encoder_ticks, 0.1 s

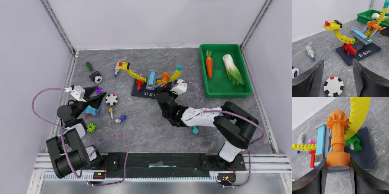R joints 54 98 46 31 54 49, 346 -28 129, 97 -3 -23, -15 -85 -51, 36. L joints 27 71 14 77 65 -17, 298 278 204, 76 -63 15, -64 -77 0, 51. Camera -149 24 948, 48 4 -88, 1 -100 -4
2660,3166,2574,2403,2661,2601,36,2359,2860,2204,2926,2785,1853,51

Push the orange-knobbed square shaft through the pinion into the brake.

2661,3167,2576,2401,2662,2603,55,2359,2860,2204,2926,2785,1853,51
